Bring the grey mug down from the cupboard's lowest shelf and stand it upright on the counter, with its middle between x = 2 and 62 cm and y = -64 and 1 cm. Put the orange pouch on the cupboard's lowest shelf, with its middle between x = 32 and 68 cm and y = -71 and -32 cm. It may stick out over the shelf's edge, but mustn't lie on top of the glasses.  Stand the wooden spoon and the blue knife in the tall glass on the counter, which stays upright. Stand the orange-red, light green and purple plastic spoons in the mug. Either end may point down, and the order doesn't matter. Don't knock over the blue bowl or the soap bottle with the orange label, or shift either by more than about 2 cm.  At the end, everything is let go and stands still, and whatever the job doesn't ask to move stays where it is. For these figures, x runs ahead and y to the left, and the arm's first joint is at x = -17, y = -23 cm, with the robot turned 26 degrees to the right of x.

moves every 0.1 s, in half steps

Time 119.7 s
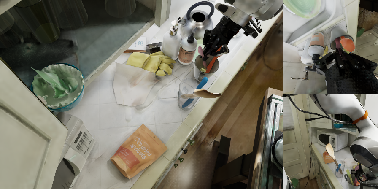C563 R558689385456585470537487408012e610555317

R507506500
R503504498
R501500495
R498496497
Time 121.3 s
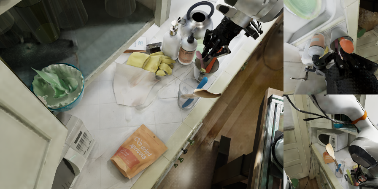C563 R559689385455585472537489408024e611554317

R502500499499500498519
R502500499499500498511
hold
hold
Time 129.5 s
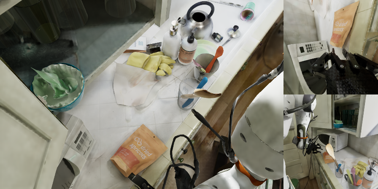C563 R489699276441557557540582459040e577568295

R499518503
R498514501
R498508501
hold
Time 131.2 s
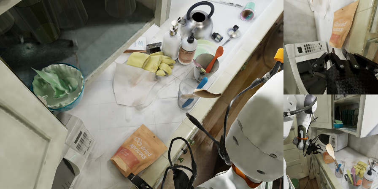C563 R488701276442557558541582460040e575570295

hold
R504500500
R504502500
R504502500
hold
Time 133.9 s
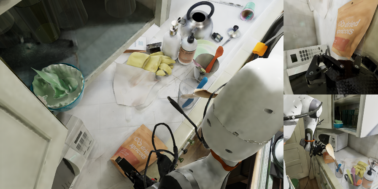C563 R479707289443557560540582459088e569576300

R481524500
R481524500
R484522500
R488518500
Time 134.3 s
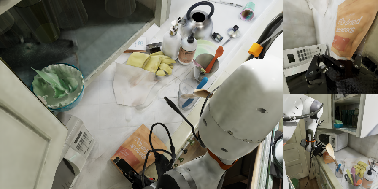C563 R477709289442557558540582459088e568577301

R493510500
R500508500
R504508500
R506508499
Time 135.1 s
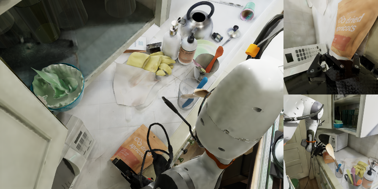C563 R476710288442558558541582459072e567578301

R505504501500500500460
R504500502500502500460
R502496503501502502460
R504498502500502500460
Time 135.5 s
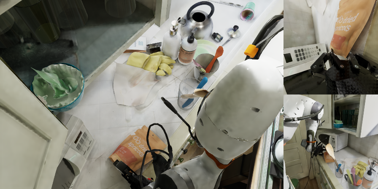C563 R476711288442558557541582459047e567579301

R505498501500502500460
R505476501500502500460
R505454501500502500460
R505426501
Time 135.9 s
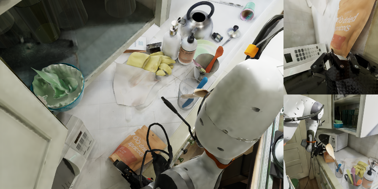C563 R476710288442558557541581459047e568578301

R505400501
R508362505
R511334507505498501490
R516316516507496500490
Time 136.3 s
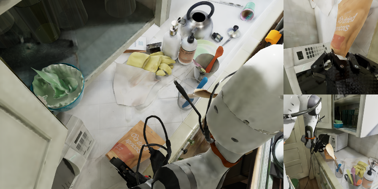C563 R474697288443560557542580457046e574571301

R521354516507496500490
R526352520509496499490
R530352524511494498490
R532338527511494498490
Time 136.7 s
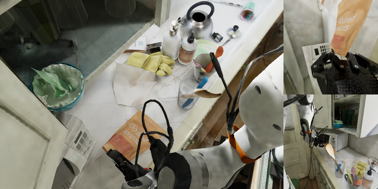C563 R474679291443560556544580459045e587561298

R533322532511494498490
R533360525512496500490
R536358525512496500490
R543360526512494500490
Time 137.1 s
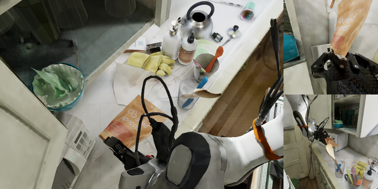C563 R475660294442559556546581463045e602553292

R547346533511494498490
R550332542512494500490
R545368534510496501490
R550368533511496503490
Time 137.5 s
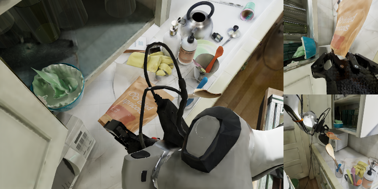C563 R478641299441558556548581466045e618550285

R555370537508494502490
R557358545507492500490
R555348558505490501490
R554346561505486504490
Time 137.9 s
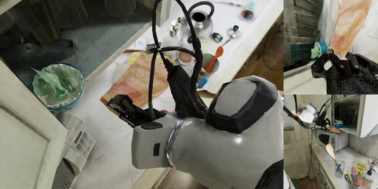C563 R482623308439558554550581470045e631549281

R534362573499480505490
R516382581495474508490
R494424569492474507490
R481460546491478505490
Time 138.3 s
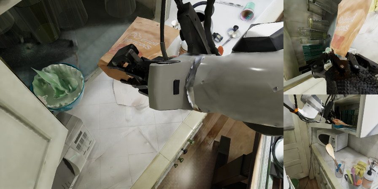C563 R483607322431556547550583474045e639550283

R474486520493482504490
R469496499492484502490
R469494495492488502490
R469486495495490503490
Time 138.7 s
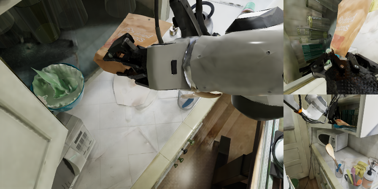C563 R480608326428557541551582475045e636549286

R472482496496490505490
R473480497496492505490
R476480498496492505490
R476480498495492503490
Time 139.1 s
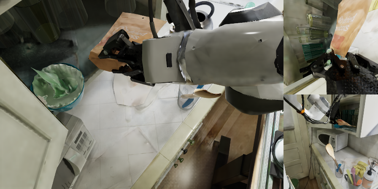C563 R477608327427557538551582476045e633549288

R480480493497494502490
R485482490498494504490
R487480487
R491480485
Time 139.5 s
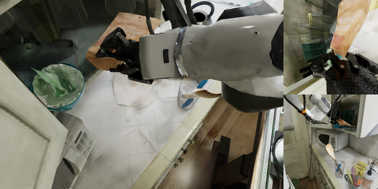C563 R476608328426557536551582476045e632549289

R493480488
R493480488
R494482490
R498488492
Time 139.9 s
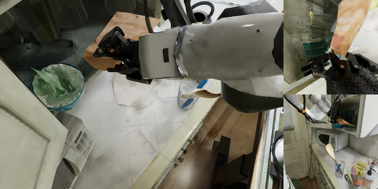C563 R475606327425556535551583476045e632549290

R500494496
hold
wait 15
R483510510
R462520522
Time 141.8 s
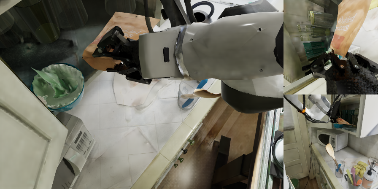C563 R475606326425556535551583476045e631549290

R445528533
R432530538
R432524534
R435524527
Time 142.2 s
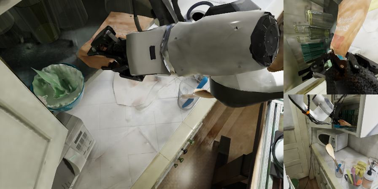C563 R470610331426557535552582477044e626549292

R441522518
R449520516
R456516512
R464516510
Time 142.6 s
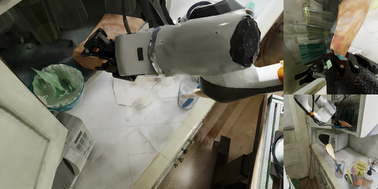C563 R466613332426557535552582477044e620549294

R471516506
R475518505
R477518504
R478516506
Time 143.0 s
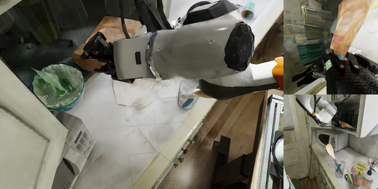C563 R466616332426557535552582477044e618549295

R478510506
R477504504
R477502504
R479500503
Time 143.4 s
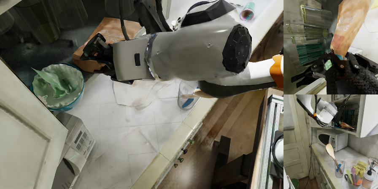C563 R465617332425556535552583477044e617549295

R481502504
R486502504
R492502502
hold
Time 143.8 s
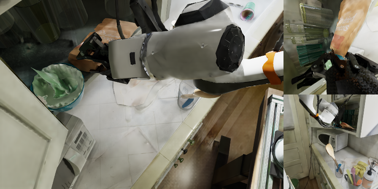C563 R463617333425556535551583476044e615550296

hold
R503498498
R504498500
R504498500
R504498500
R504498500
R504498500
R504498500
R504498500
R504498500
R504498500
R504500500
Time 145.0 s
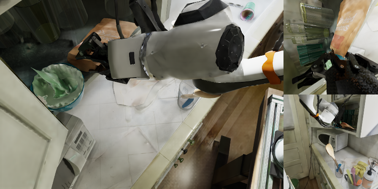C563 R462617333424556535550583476044e615550296

R504502500
R504504500
R504504500
R504504500
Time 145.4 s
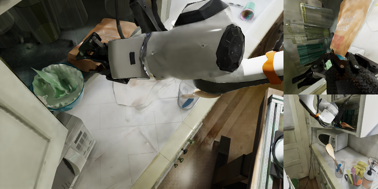C563 R463617333425556535550583476044e615550296

hold
R503500501501502497528
R501500502499502498528
R501500502499502498528
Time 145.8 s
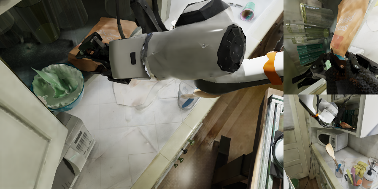C563 R463617333425556535550583476054e615550296

R501502502501500497521
R500504500501500497513
R500504500501500497505
hold
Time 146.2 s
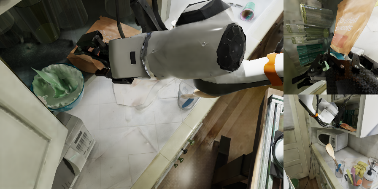C563 R463617333425556535551583476072e615550296

hold
hold
hold
hold
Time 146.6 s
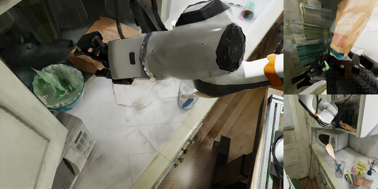C563 R463617333425557535551582476072e616550296

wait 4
R525500487
R550500475
R574500461
R590498452
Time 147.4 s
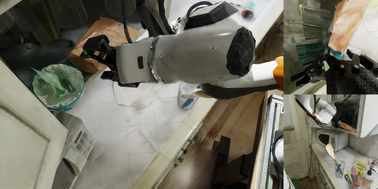C563 R468617330426557535552582477072e620549294

R583492432
R568488423
R553486420
R535492445497504502500
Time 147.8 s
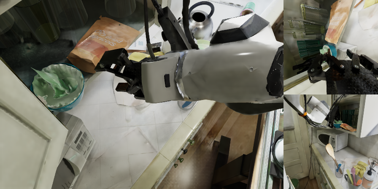C563 R477615320425557534552582478072e630549288

R523494452497504502500
R515496459497506502500
R511498459497504502500
R507498461
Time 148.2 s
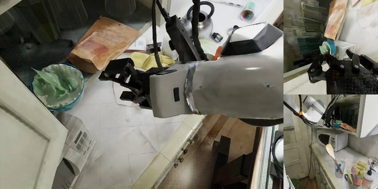C563 R479614314425556535552583478072e635549286

R506498466
R506498471497504502500
R505498474497504502500
R504498475497504502500
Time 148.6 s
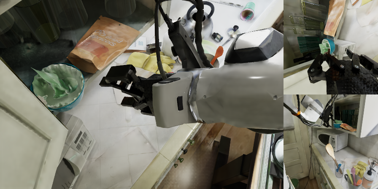C563 R480613310425556534552583478072e636549286

R504496475497504502500
R503498477497504502500
R501498483
R502500487
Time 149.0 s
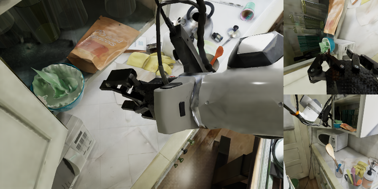C563 R480613308425556534552583478072e637549285

R501502490
R500502493
R500502493
R500502493
R499502494
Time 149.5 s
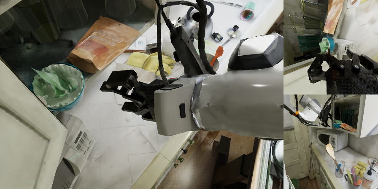C563 R480613307425557534552582477072e637549285

hold
hold
R499498505
R500498507
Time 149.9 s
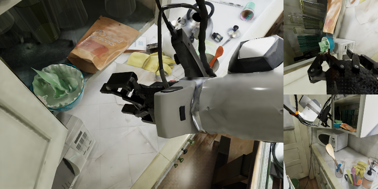C563 R480613307425557535551582475072e637549285

R499498505
hold
hold
hold
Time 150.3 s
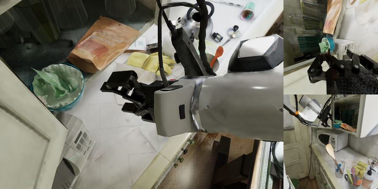C563 R480613307425557535551582475072e637549285

hold
hold
hold
hold
hold
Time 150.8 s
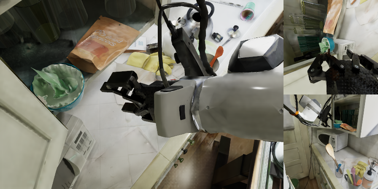C563 R480613307425556535551583476072e637549285

hold
hold
hold
hold
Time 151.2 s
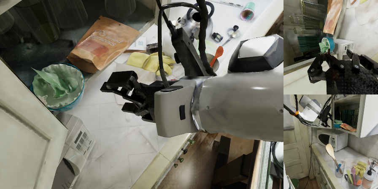C563 R480613307425556535551583476072e637549285

hold
hold
hold
hold
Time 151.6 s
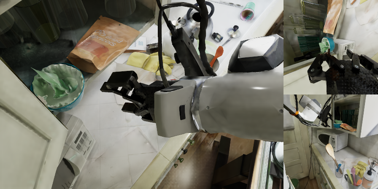C563 R480613307425556535551583476072e637549285

done
